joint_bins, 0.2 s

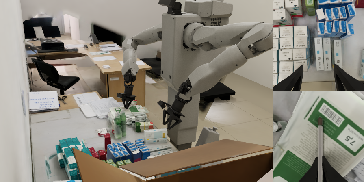R joints -50 -56 93 121 -104 -42 -51, 375 -125 104, 19 13 -97, 57 -82 0, 7. L joints 34 108 -76 -132 100 15 -24, 339 450 231, 49 -2 -87, -3 -100 0, 52. Camera 960 1702 925, -32 -88 -34, -94 34 0

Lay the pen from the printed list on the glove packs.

128 128 128 128 130 128 129 74 128 128 128 128 128 128 128 148
